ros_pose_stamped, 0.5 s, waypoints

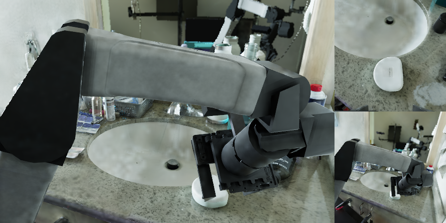R 278 -285 66, 56 36 -75, 53 -85 0, 74. Camera -118 -316 404, 86 31 -41, 34 -94 0
pose: {position: {x: 0.2784, y: -0.2854, z: 0.0660}, orientation: {x: -0.899, y: -0.257, z: -0.341, w: 0.100}}
gripper: {position: 0.0740}

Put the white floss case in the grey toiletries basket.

pose: {position: {x: 0.3005, y: -0.2642, z: 0.0206}, orientation: {x: -0.890, y: -0.261, z: -0.352, w: 0.122}}
gripper: {position: 0.0737}
